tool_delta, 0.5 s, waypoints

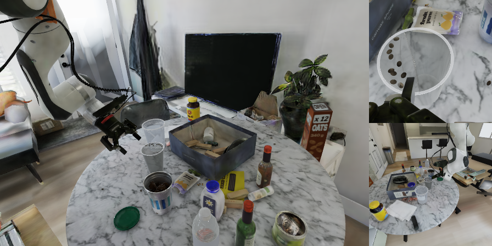R -235 420 644, 69 67 -26, -43 9 -90, 88. Camera 574, -3 46 89, 100 7 0

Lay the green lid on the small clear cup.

R517588516489471513446
